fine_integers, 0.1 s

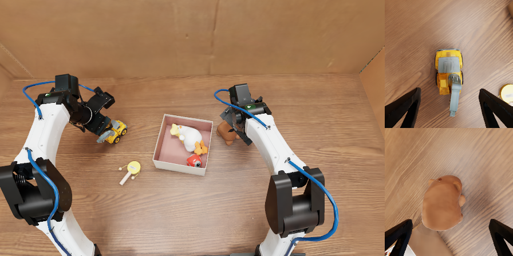R 442 -211 129, 35 -11 -93, -73 -66 -19, 90. L 462 276 134, 27 -22 -94, -61 -79 1, 67. Camera 51 -33 903, 44 -1 -90, -2 -100 0
44206,-21123,12874,-27618,12747,-5787,9003,46231,27603,13367,28221,-9573,5059,6736

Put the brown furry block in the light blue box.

45521,-18839,10540,-26902,14670,-5882,9050,46229,27599,13374,28227,-9550,5056,6810
